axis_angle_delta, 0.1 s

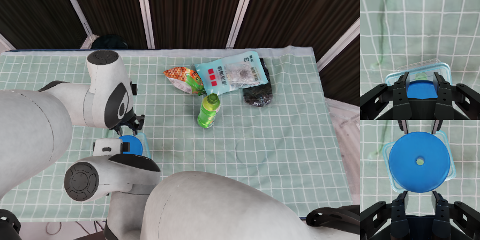R 299 167 103, 23 1 -97, 9 -100 1, 40. L 426 179 97, -22 -1 -98, 9 -100 -1, 40. Camera 192 -10 842, 37 1 -93, 8 -100 2

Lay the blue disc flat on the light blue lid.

right position: 1.4 0.4 -1.6; rotation: 0.46 0.08 -0.89 1.1; gripper: 4.0
left position: -0.3 0.2 -1.6; rotation: -0.39 0.65 -0.65 1.6; gripper: 4.0
